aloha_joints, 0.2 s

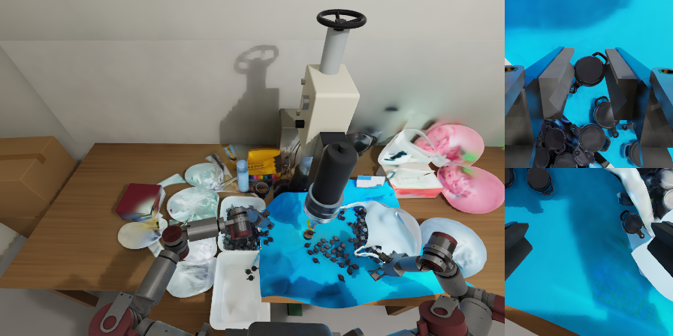R joints 136 -28 -87 -121 84 129 12, 321 -460 159, 30 3 -95, 61 -77 17, 82. L joints 5 87 -5 -62 -69 60 -31, 532 3 139, 34 -39 -85, -75 -66 0, 23. Camera -53 62 1222, 66 3 -75, 3 -100 -1
[0.083, 1.517, -0.090, -1.088, -1.213, 1.053, -0.535, 0.28, 2.365, -0.483, -1.520, -2.115, 1.458, 2.257, 0.218, 0.99]

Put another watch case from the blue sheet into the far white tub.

[0.095, 1.420, -0.111, -1.065, -1.266, 1.078, -0.435, 0.13, 2.365, -0.483, -1.520, -2.115, 1.458, 2.257, 0.218, 0.99]
